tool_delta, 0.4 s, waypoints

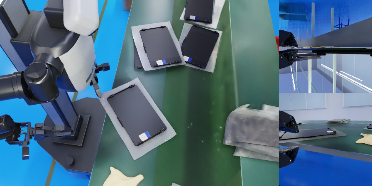R -352 1159 492, 92 34 16, -34 94 -6, 31. L -231 1239 747, 41 0 -91, 0 -100 0, 3. Camera 1242, 0 85 53, 100 0 0

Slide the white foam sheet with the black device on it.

R500500500500500500499 L499500474500489500497
